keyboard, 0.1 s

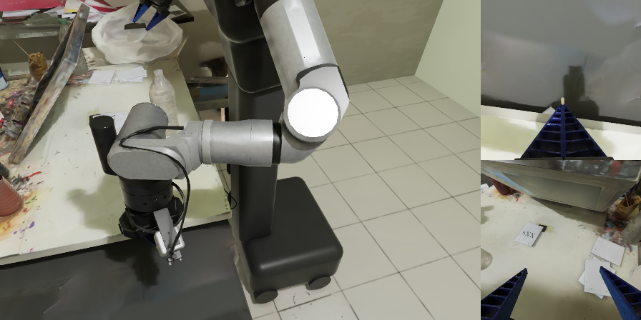R -349 389 1172, -64 58 -50, -61 1 79, 103. L -180 588 403, -6 100 -3, -86 -7 -51, 2. Camera 701, 0 66 75, 100 0 0

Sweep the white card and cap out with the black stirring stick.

L> a8 s26 q2 j1 x2
